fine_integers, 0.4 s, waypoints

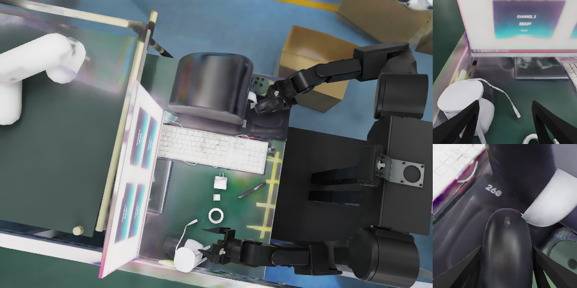R 279 -247 53, 53 37 -76, 57 -82 -1, 55. L 429 280 191, 91 1 -42, 1 -100 0, 62. Camera 424 126 1260, 2 -15 -99, -98 -19 1
27947,-24698,5326,-26386,-8268,-9651,5541,42896,27988,19122,-26477,-189,-16868,6155

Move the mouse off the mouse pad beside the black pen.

25187,-9997,7176,-25460,-10132,-9170,1494,42904,28014,19126,-26465,-191,-16870,6186
